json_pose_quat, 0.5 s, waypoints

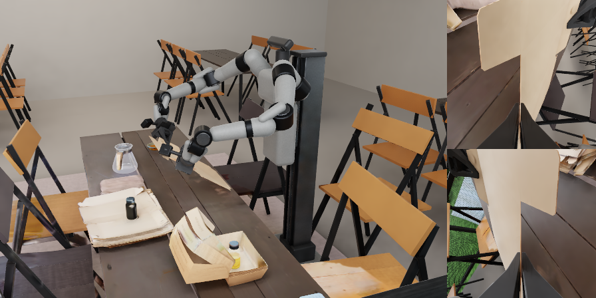R 478 -109 179, 0 87 -50, 52 -42 -74, 1. L 476 131 175, 1 -87 -50, -49 -44 75, 1. Camera 882 1695 821, -33 -88 -34, -94 35 0
{"right": {"position": [0.478, -0.109, 0.179], "rotation": [0.484, -0.833, -0.234, -0.134], "gripper": 0.001}, "left": {"position": [0.476, 0.131, 0.175], "rotation": [0.482, 0.838, -0.220, 0.130], "gripper": 0.001}}

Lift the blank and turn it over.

{"right": {"position": [0.503, -0.109, 0.112], "rotation": [0.501, -0.845, -0.181, -0.043], "gripper": 0.000}, "left": {"position": [0.504, 0.129, 0.114], "rotation": [0.500, 0.848, -0.170, 0.047], "gripper": 0.000}}
